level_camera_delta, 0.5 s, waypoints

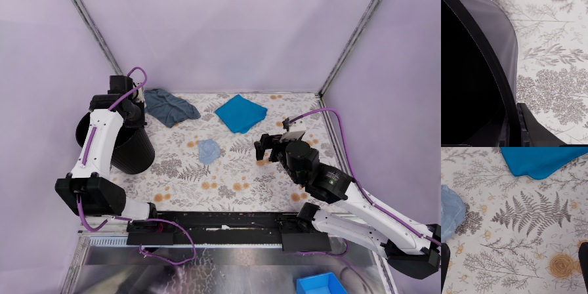R 158 576 352, -26 29 92, 96 17 22, 89. L -327 613 458, -14 84 53, 99 10 10, 6. Camera 859, -2 87 50, 100 2 0

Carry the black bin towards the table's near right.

R500500500 L494480503506497503494
